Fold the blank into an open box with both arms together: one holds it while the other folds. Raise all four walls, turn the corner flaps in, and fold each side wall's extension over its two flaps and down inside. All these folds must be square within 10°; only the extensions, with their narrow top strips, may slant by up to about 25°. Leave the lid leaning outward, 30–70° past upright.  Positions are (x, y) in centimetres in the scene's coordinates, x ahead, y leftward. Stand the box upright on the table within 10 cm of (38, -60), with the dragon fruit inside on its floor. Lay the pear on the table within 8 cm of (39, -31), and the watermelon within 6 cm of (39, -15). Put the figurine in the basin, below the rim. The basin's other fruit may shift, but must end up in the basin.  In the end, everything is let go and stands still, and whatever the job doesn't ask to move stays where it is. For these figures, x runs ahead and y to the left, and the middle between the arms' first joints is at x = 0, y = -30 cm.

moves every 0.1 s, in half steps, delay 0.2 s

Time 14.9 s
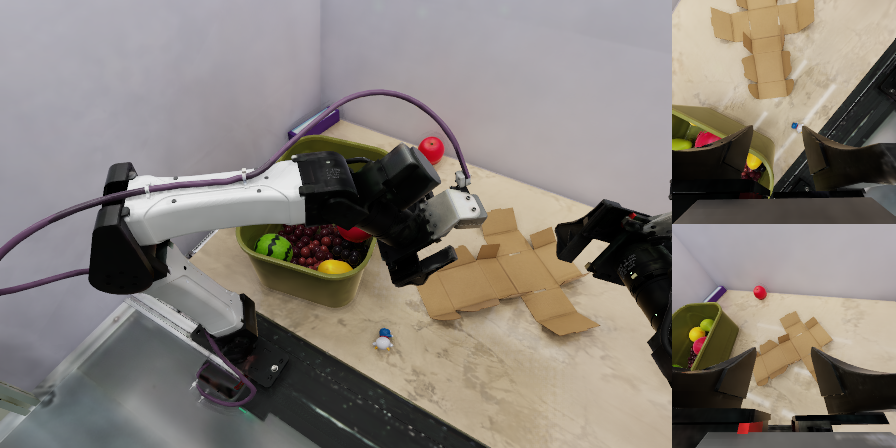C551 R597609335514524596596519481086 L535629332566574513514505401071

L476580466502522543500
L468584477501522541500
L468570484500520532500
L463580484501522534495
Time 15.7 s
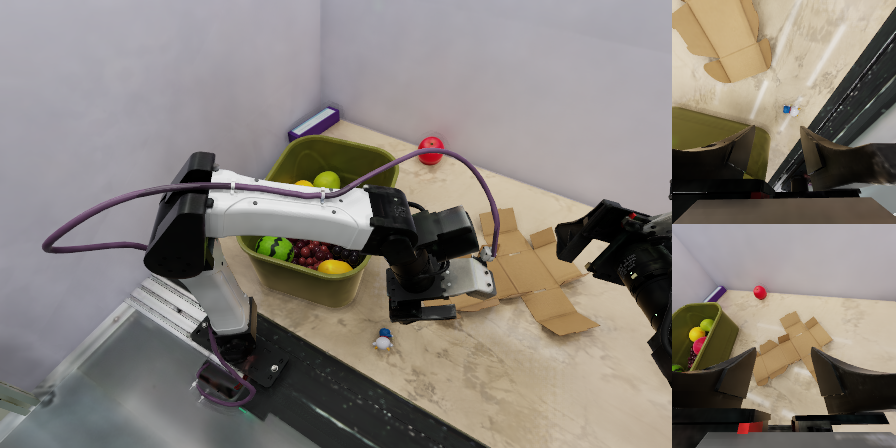C551 R597609335514524596596519481086 L532651324536593504494507400065

L478542485497516518500
L476544486497516518500
L478544485497514518500
L480538486497512515500
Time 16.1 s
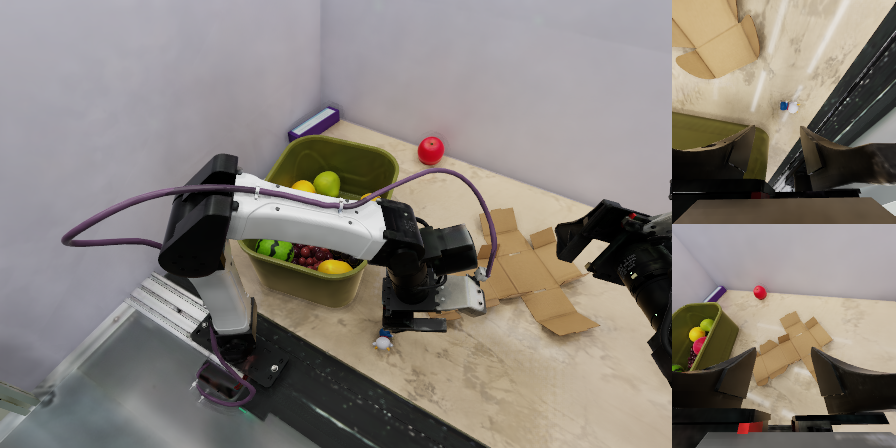C551 R597609335514524596596519481086 L529659323527596502489505401065

L483532487498512513500
L484528488497510511500
L484528488497510511500
L482528489497510511500
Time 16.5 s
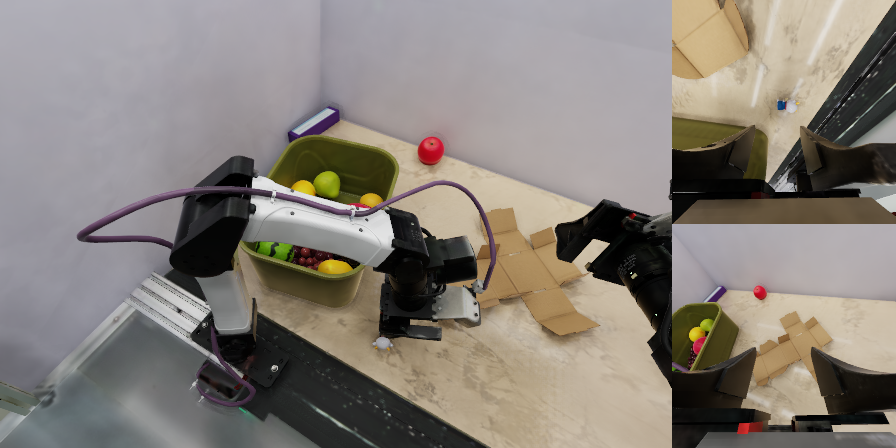C551 R597609335514524596596519481086 L527663322521598501485504401065

L484526488497510511500
L487520489496508509500
L490514490497508506500
L490512490496506505500
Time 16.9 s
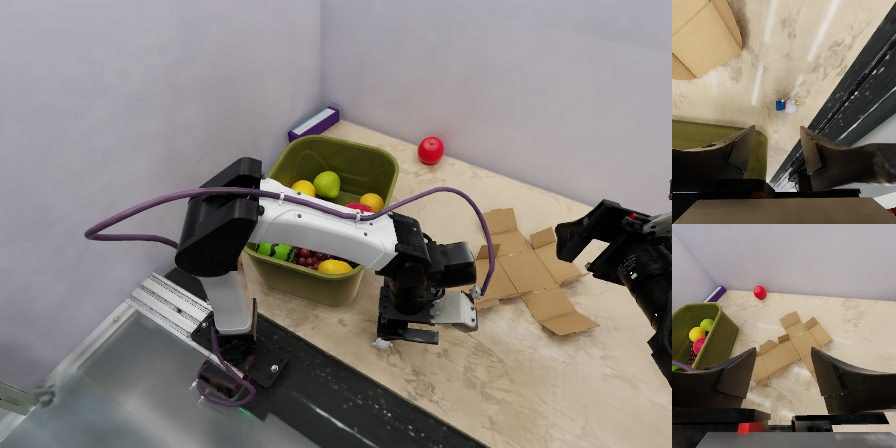C551 R597609335514524596596519481086 L527665322519598501483504402065

L490510490496506505500
L490510490496506505500
L489508493499506505500
L492506493498504504500
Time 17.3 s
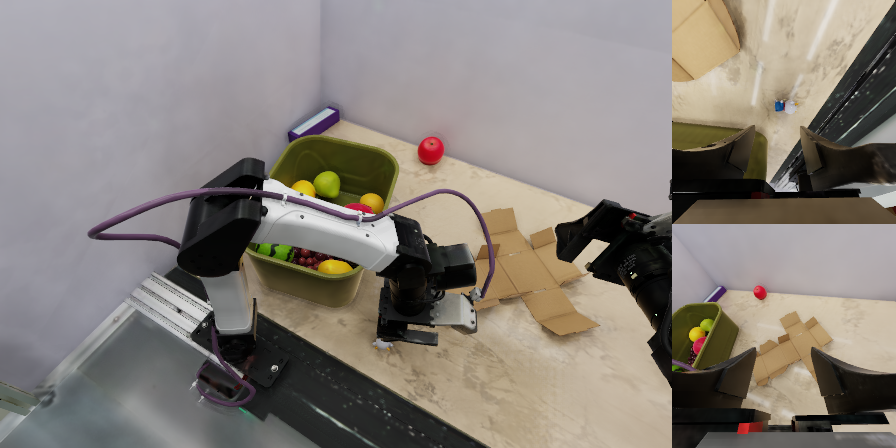C551 R597609335514524596596519481086 L526666322518598500482503402065

L494504497
L495502499
L496502500
hold
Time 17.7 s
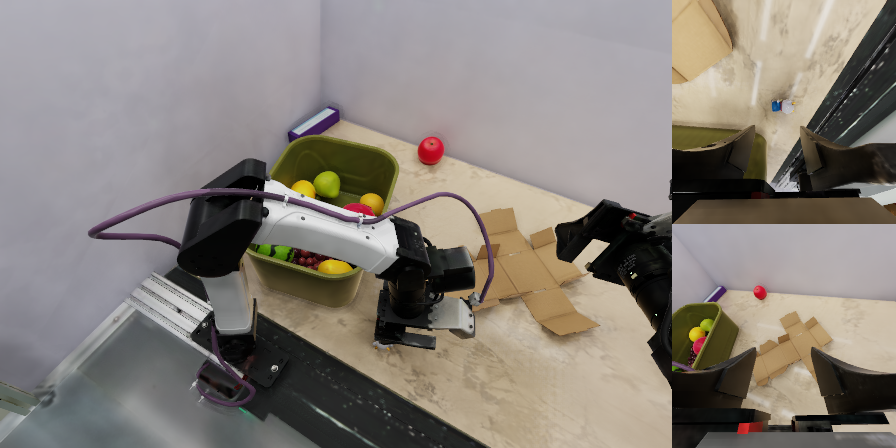C551 R597609335514524596596519481086 L526667321517598498480502402065

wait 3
L498522497
L496540493501496502500
L499554491
L509538492
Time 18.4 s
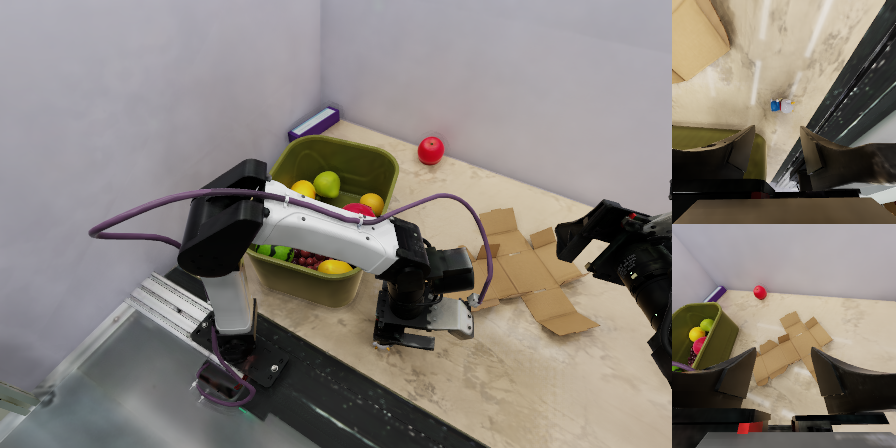C551 R597609335514524596596519481086 L524669320515599498479501402065

L520528495500496493500
L525522499501494490500
L521524500501494490500
L516524500500494493500
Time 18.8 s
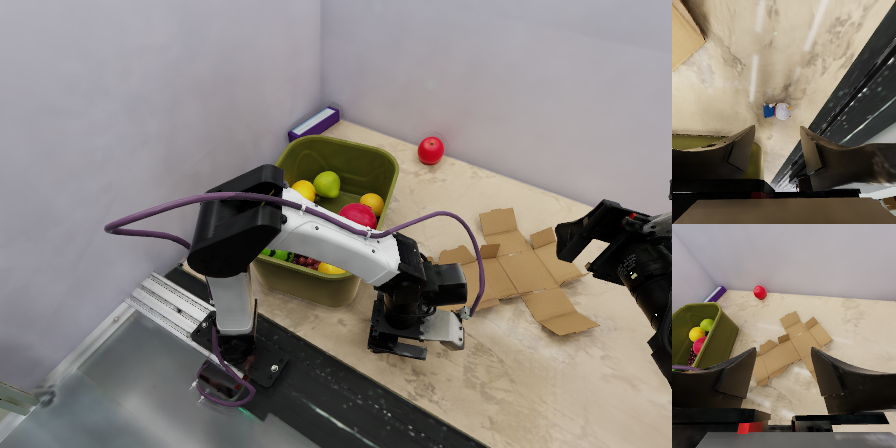C551 R597609335514524596596519481086 L523675319513599497479500402065

L516520500500494493500
L521516500500494493500
L518518499500494493500
L515518498500494493500
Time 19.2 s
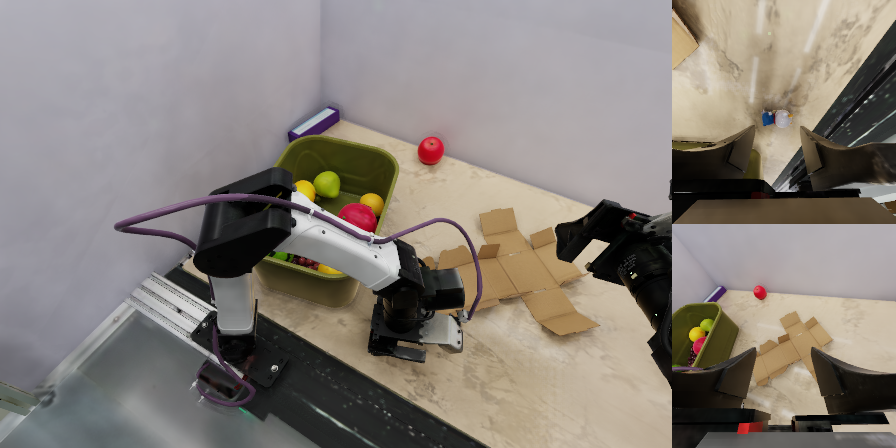C551 R597609335514524596596519481086 L523679319513599497479500402065

L513512499500494493500
L515506498500496493500
L516500500500496493500
L515500498501496495494
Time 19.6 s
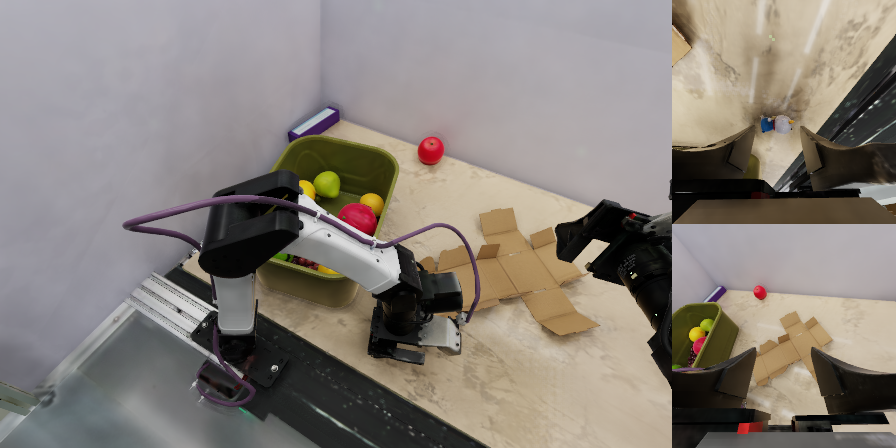C551 R597609335514524596596519481086 L523682319514599497479500402065

L513500499500496496494
L512500500500496496488
L512498500500496496488
L509496499501496497488
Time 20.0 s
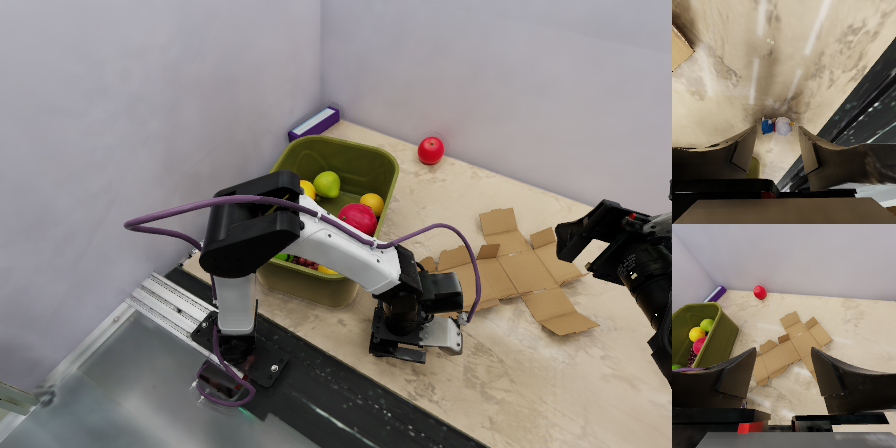C551 R597609335514524596596519481086 L524682319514599498479501402059

L506498499501496497488
L504498500502498499488
L504498500502500499488
L504498502502500499488
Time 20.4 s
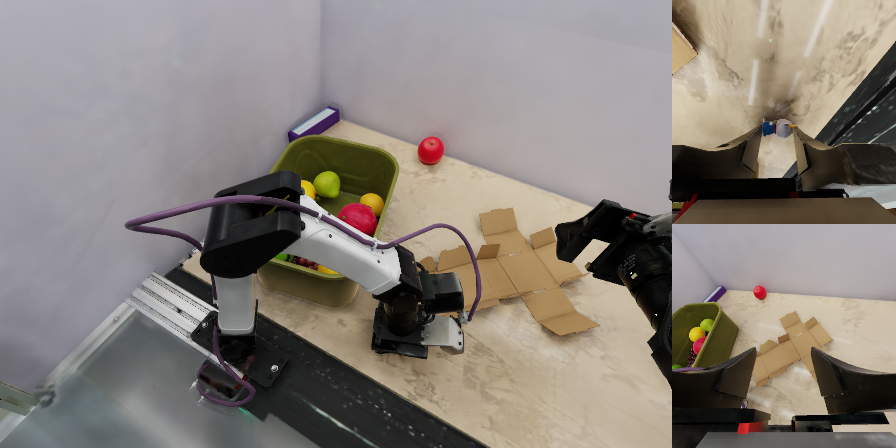C551 R597609335514524596596519481086 L525682319516599498481501402043

L502498503502500499494
L502498503502500499494
L502498503500500500494
L501498502500500500504
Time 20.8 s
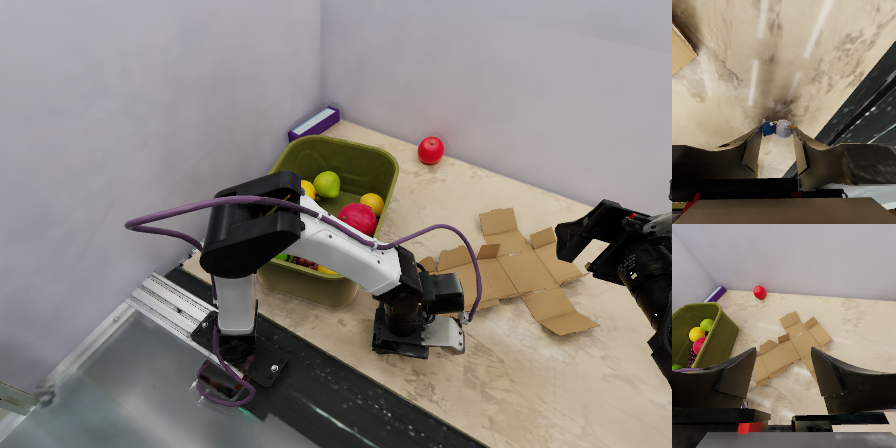C551 R597609335514524596596519481086 L525682319516599498481501402043

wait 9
R509510504494504506494 L498470501
R519520510489506513494 L498440501
R529528514483510519500 L496412500
R525516511487508517500 L493424500
R520504511488508519495 L486418503502498499500
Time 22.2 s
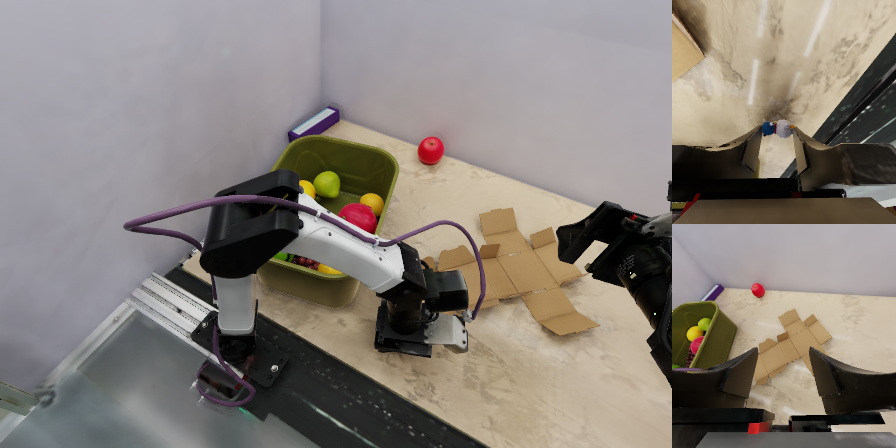C551 R598612335515528595595520478081 L526678319515599498481501402043

R520500514489508520495 L481416506500496500500
R525502516487508521500 L482416508501494502500
R531518517483510526494 L489406518503482494500
R532528516477512529494 L491404528503468489500
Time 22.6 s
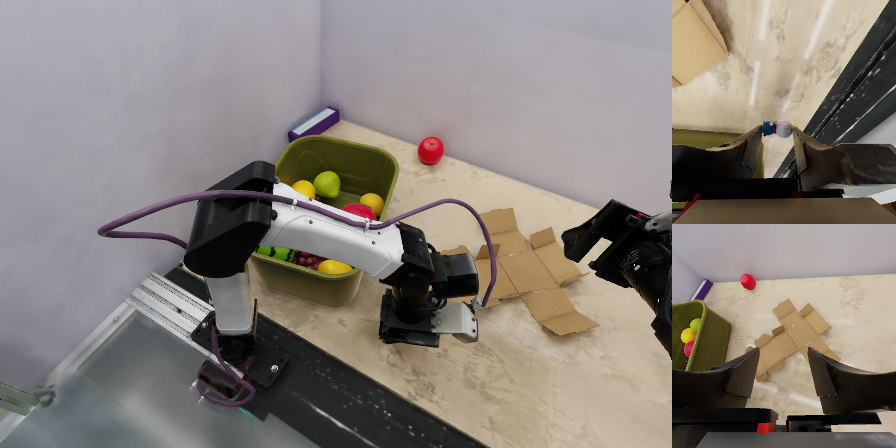C551 R603617337518538591592526471076 L527667319517599498481501402043

R524518514482510524500 L486424529503468489500
R522520515481510527494 L491424533505462488500
R524522514479510528495 L494422533504460486500
R521514513484508525500 L496434530503464489500
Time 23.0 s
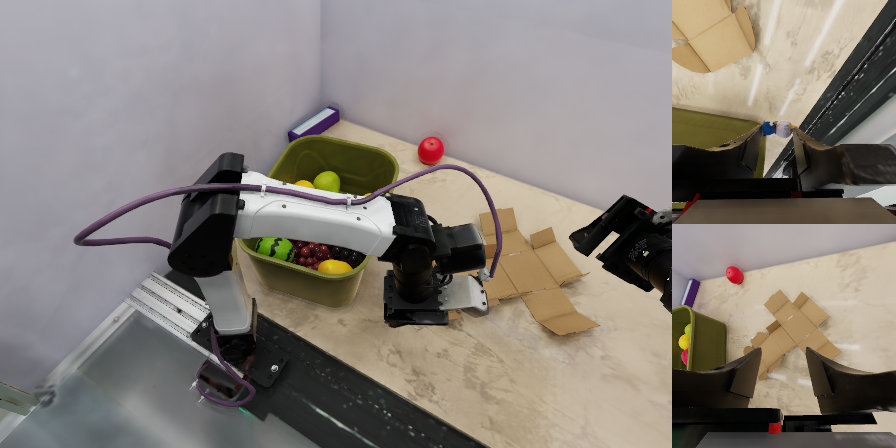C551 R608623339519551584586532461070 L528654322523597501492503400043

R527520515481510527494 L499426535504462484500
R526526513479512528494 L498420536504458484500
R520514511483510523500 L496432530504464486500
R526522513480510525494 L499424535504460484500
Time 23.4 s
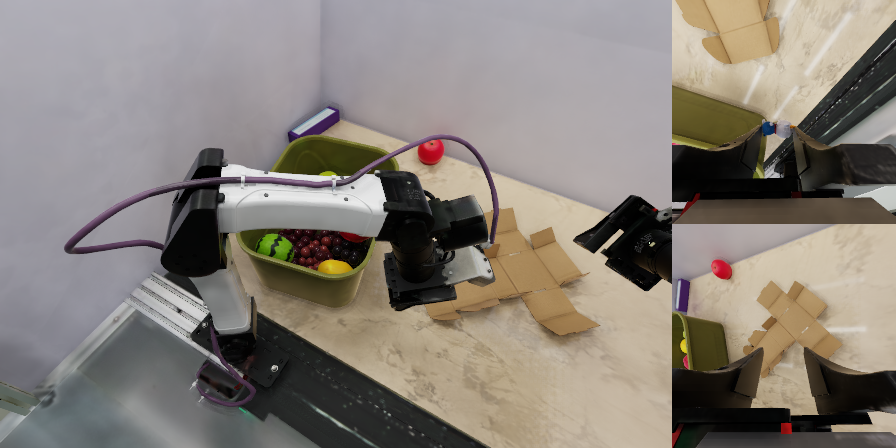C551 R613628341517562577580537453062 L529645326527596507508505400043

R526528508477512529495 L497422539506458483500
R522516510482510524500 L496434532505464485500
R525526511478512526494 L486436547506462483500
R526532508476512530494 L469444559504460484500
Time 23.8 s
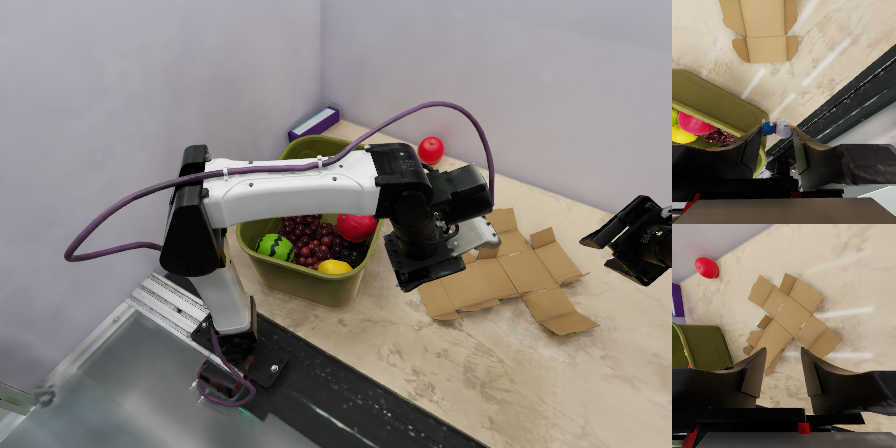C551 R618633343514571569572540444055 L531635331533593514525506403043

R529530514476512530490 L451456576504460484500
R531536510474514531494 L444462583506464483500
R523536503476512530500 L441474578507472484500
R518534503477512529500 L439490574506478487500
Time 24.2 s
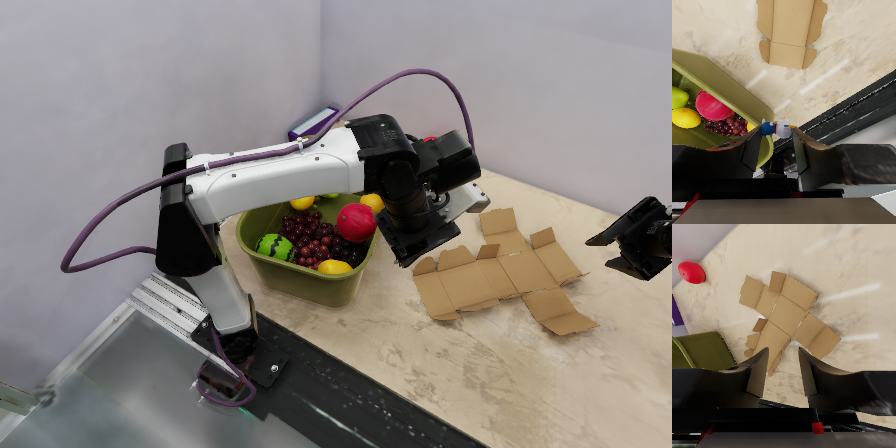C551 R624639346509580559563541435046 L527628340535591522542505410043

R518536503477512529500 L445500573506482490500
R522540506476512527500 L449502575506484487500
R514530501482508522500 L470500552505492488500
R513534499482508522500 L470498552506494487500
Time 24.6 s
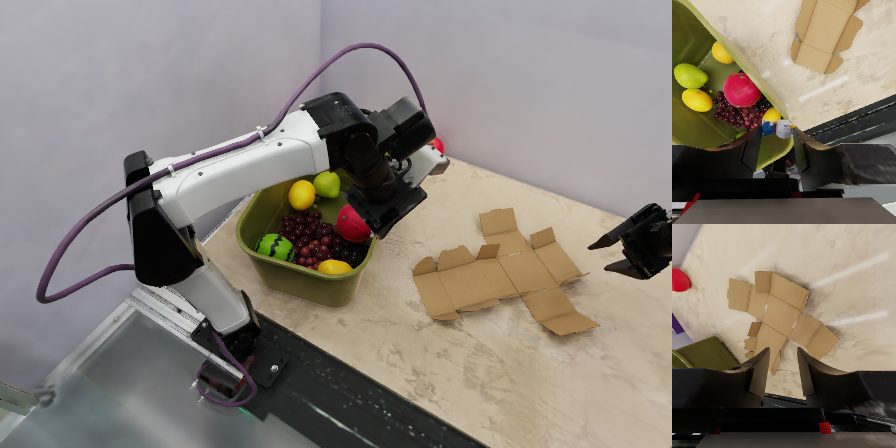C551 R629647349502587548553540425044 L516627354534589530559505419043

R515538498482508524500 L469496555507496484500
R526542508480510525500 L457500566507492484500
R519536505484508521500 L466498554506494487500
R515544498479510524500 L468500548508496486500
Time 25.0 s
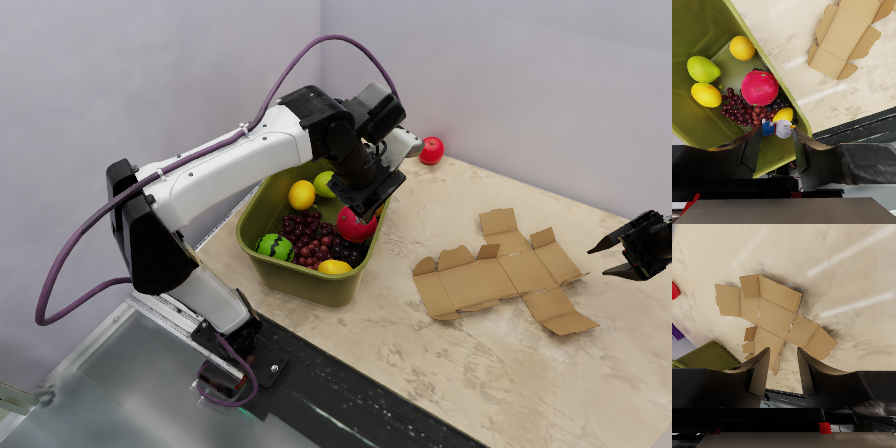C551 R634653351497591542547538420044 L508627363534588534565504425043

R511544496478510526500 L464506546508498486500
R519538505480510525500 L453510550508496486500
R512536498482510522500 L460504543509496488500
R496524481483506519500 L473502534509500488500
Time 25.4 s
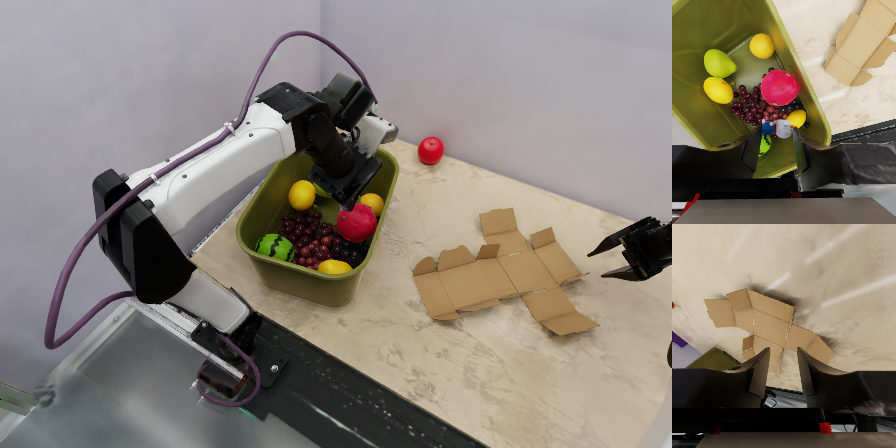C551 R639661354491593535540536416044 L500629370534586537571502430043

R484504477487504514500 L481504527507504489500
R485484486494502510500 L479508524507502489500
R489482493500502507500 L477506525508502491500
R490486494500502507500 L485504518508504491500
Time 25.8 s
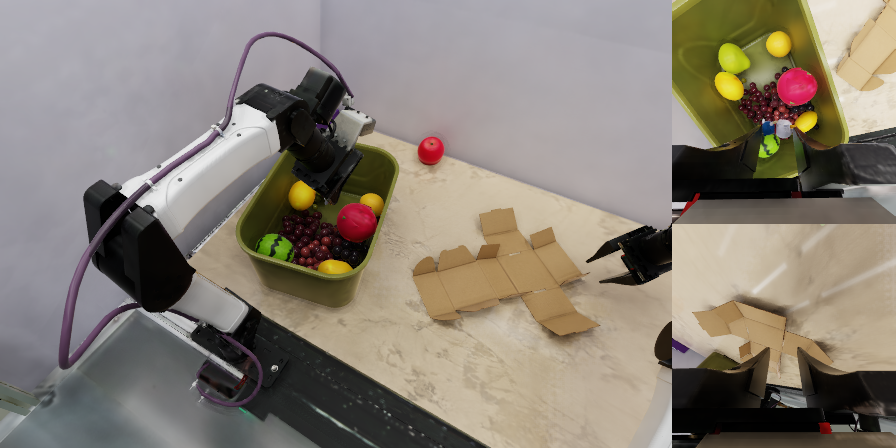C551 R640666352487595529536532412044 L494630375534585539574501433043

R490488494499502505500 L491500517508504491500
R492490493 L493500516509504492500
R495490496 L495502515508504493500
R499490498 L492502514508504493500
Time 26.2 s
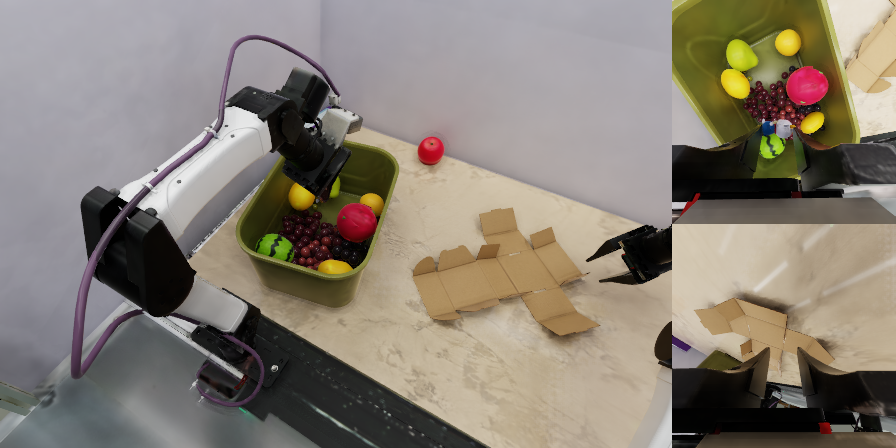C551 R639665352485595529535532412044 L491631377535585540575501434043

R501490502 L492500514508502493500
R501492502 L495500512508504493500
R503494501 L502498508508504493500
L506498506508506493500
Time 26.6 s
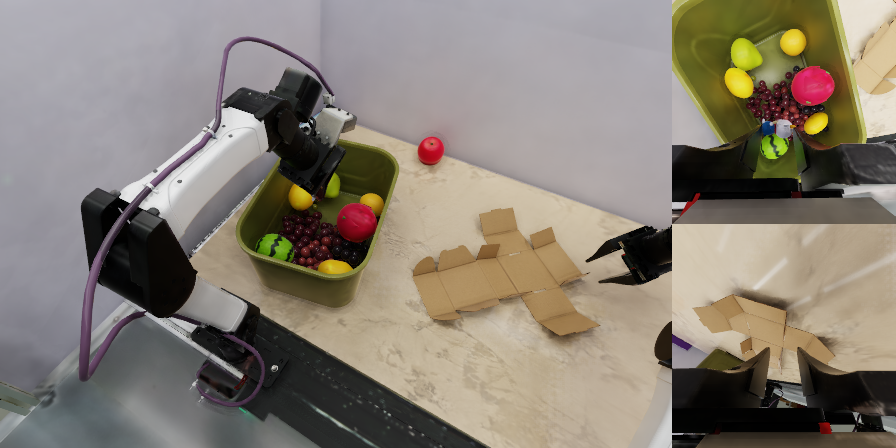C551 R638664351484595528535532412044 L489632378534584541576501435043

L505498504508506493500
L505496504506506494500
L505496504506504494500
L505496504506504494500
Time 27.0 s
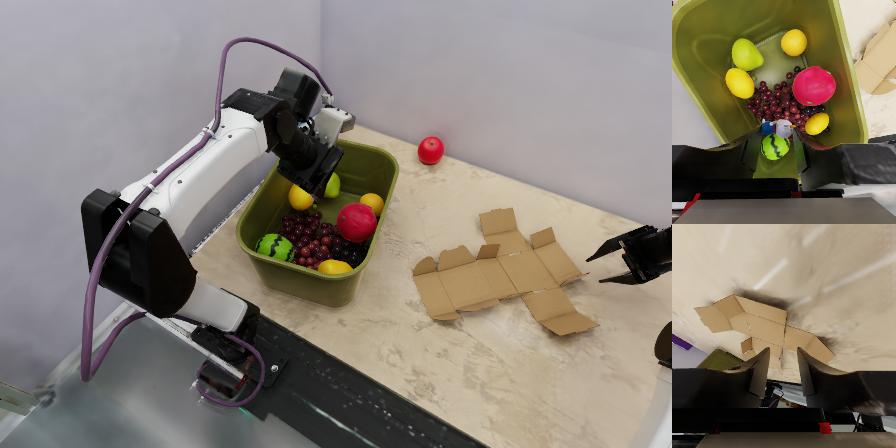C551 R638664351484595528534532412044 L488632378535584541576500435043

L505498504504502495500
hold
hold
hold
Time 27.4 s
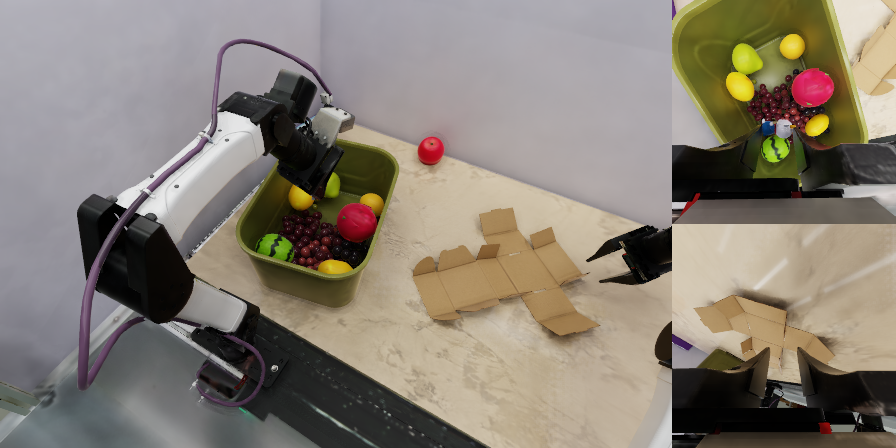C551 R638664351484595528534532412044 L489632379538582543575500434043

hold
R501496502
R502496503
R501496502
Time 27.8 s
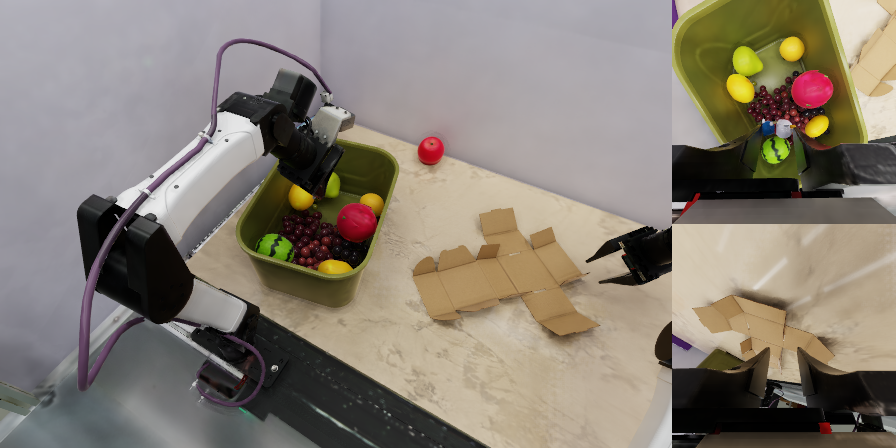C551 R638665351484595528534532412044 L489631379539581543575500433043

R501496502
hold
hold
hold
hold
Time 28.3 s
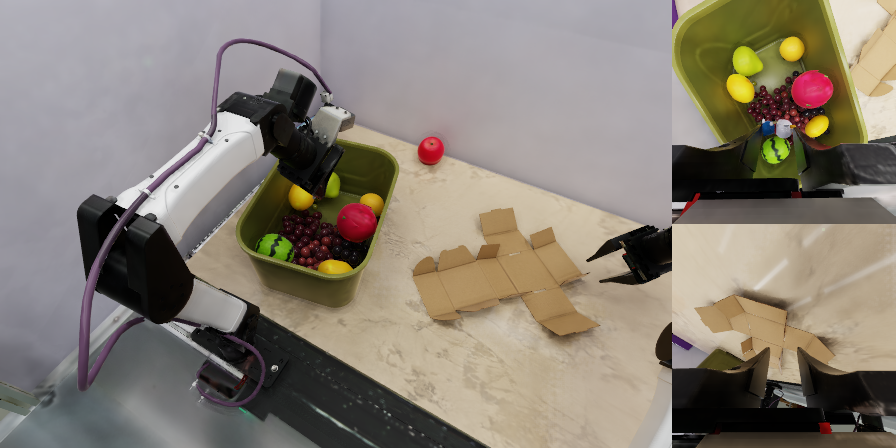C551 R638664351485595529534532412044 L489631379539581543575500433043

R499514505502498503500 L496532500498500501506
R497526511506496506500 L494562501
R498534513508494507500 L492574502
R496544514509494508500 L495572507
R497546515509492508500 L501560518511502496500
R498540520511492507500 L503552521513502495500
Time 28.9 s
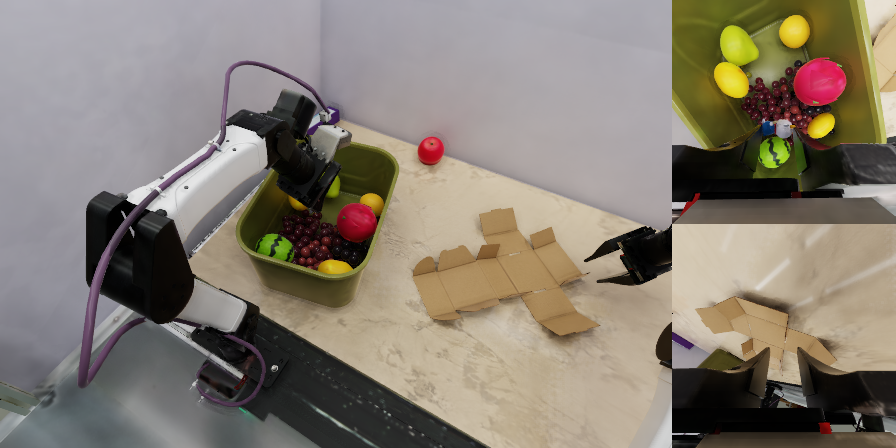C551 R638667352483594530534534412044 L487642377535585539576498434043

R499538514509492504495 L502554520513504495500
R497548506505492504495 L504546523512504493500
R496552498500494504492 L503544521512504493500
R498544497502494503492 L506536519510504494500
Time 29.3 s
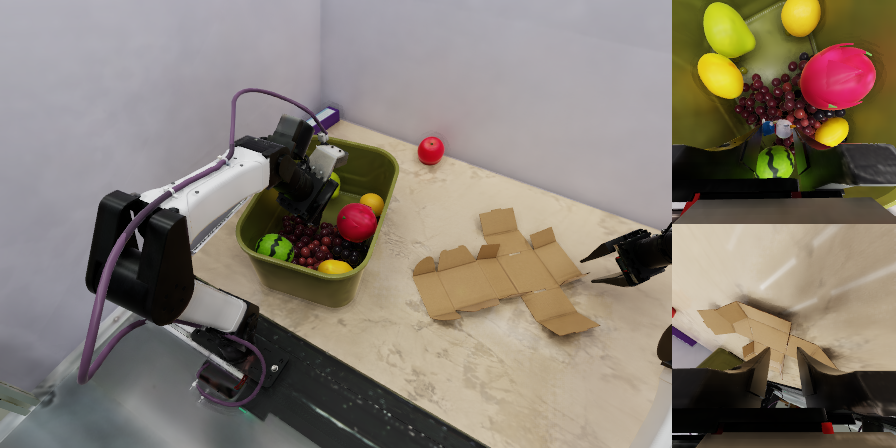C551 R638671354481592534535539415040 L485655378535585539576499435043

R499534498502496503492 L508522518510504497500
R499526498502496503492 L509518516507504496500
R499514503503496501492 L508518514507502496500
R499512503503496501492 L508522509
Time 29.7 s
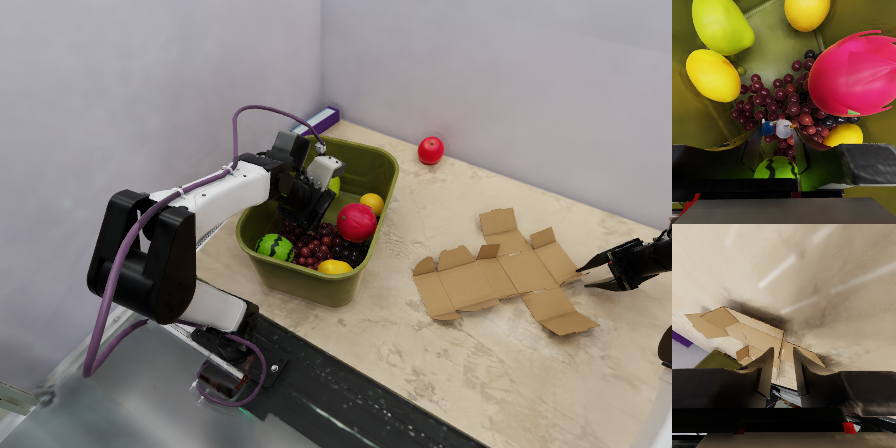C551 R638675353480592533535539415031 L485660379537583541576499434043

R496512500501496502492 L506518506
R495512499499496503492 L506514506
R495510499499496503492 L506514506
R496508498499496503492 L506518506
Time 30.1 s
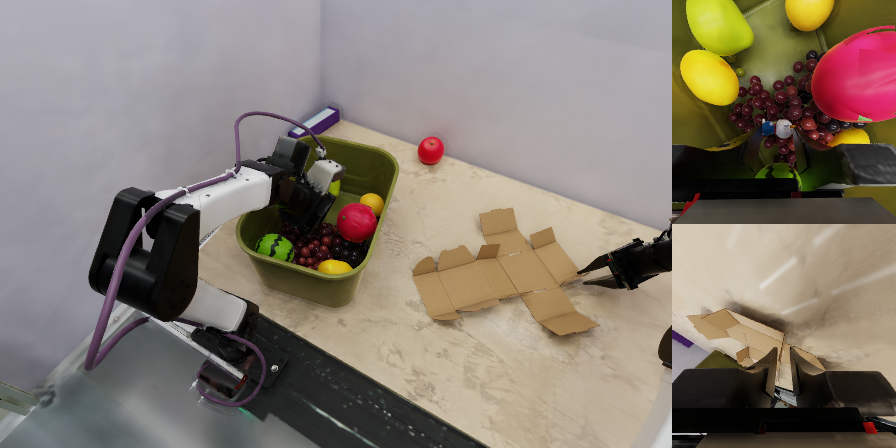C551 R638676354480592534535540415018 L485663380537582543575500434043

R496508498499498503493 L505520504
R496508498499498503494 L505516504
R499508498498500501495 L505508504502502499520
R499508498498500501495 L505502504502502499520
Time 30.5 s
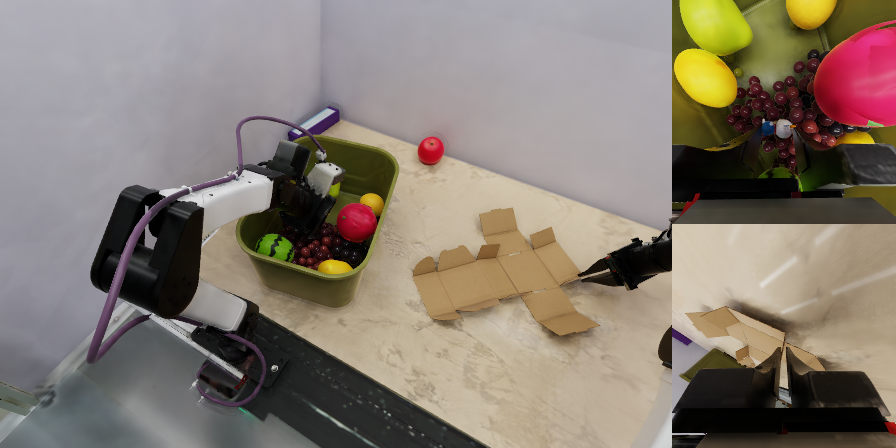C551 R638675354479591535536540416008 L486666380537582543575500434043

R501508497 L505502504502502499516
R501508497 L505502501
R501508497 L505502501
R501508497 L505502501
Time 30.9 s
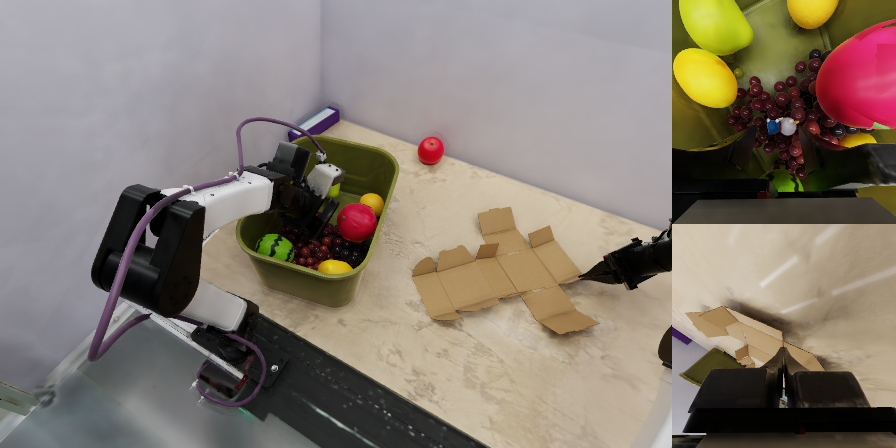C551 R638675354479591535537541416001 L485666380537582543576500435062

R499508498 L505502501
R499508498 L505502501
R499508498 L504502500
R499506498 L503502498
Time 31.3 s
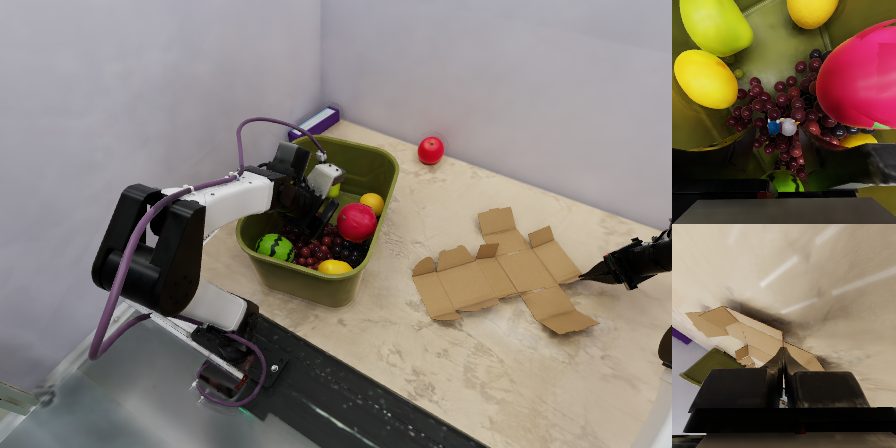C551 R638675354479591535537541416001 L485666381537582544575501434062

R499506498
R500506500
R500506500
R500506500
R500506500
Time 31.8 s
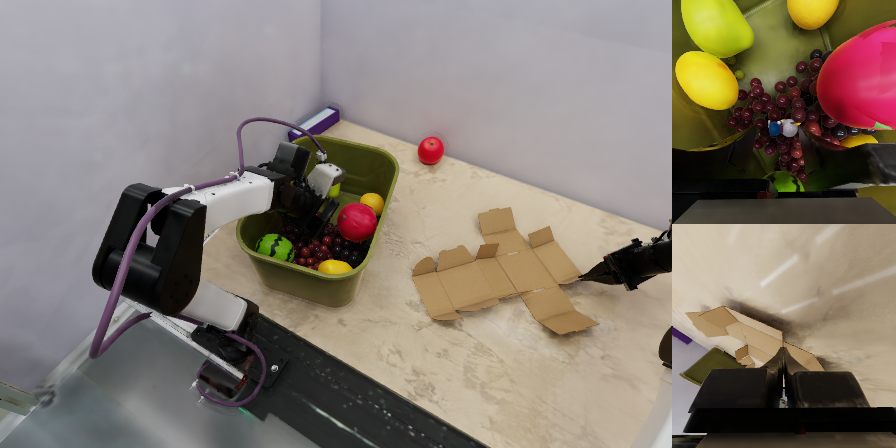C551 R638676354478591535536541416001 L486666381537582544575501434062

R500506500
R500504500
R500504500
R500504500
R500504500
R500504500
R500504500
R490504487498494501500 L502470496
R482504476498488501500 L504440495
R471504466497480499500 L504410495
R471502466497482499500 L503414501
R463502459495476496500 L506408499501498502495
R457500453494472497500 L511412487496498505495
